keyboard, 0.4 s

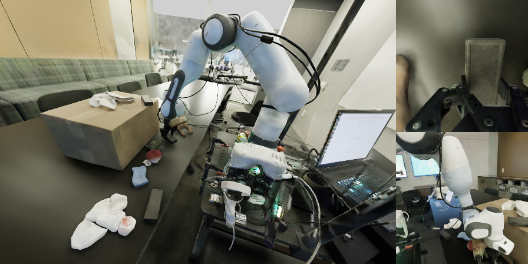R -135 550 759, 0 100 0, -66 0 -75, 52. Camera 595, 8 53 85, 99 -15 0

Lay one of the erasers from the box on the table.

> f12 x39
